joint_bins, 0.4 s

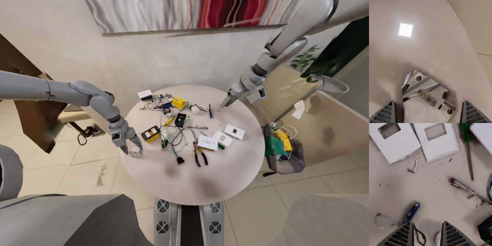R joints 91 -48 -154 -108 -52 44 6, 518 -214 210, 25 22 -94, -46 88 8, 33. L joints -68 68 154 -103 17 -41 -48, 320 339 25, -20 -8 -98, -33 94 -1, 77. Base. Head 0 51. Camera 46 25 625, 63 0 -78, 0 -100 -1

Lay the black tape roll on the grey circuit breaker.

128 128 128 128 128 128 128 74 94 134 133 119 101 120 96 72 128 128 128 128 128
